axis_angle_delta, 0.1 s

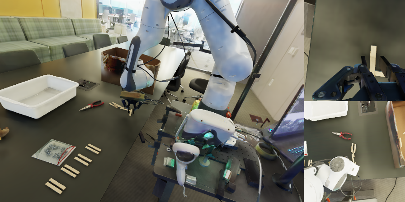R 439 -61 25, -1 0 -100, 94 35 -1, 27. Camera 89 662 599, 25 -82 -51, -91 -38 16

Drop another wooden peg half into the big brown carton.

position: 0.5 -0.1 -1.1; rotation: 0.68 -0.68 0.28 0.5; gripper: 2.7
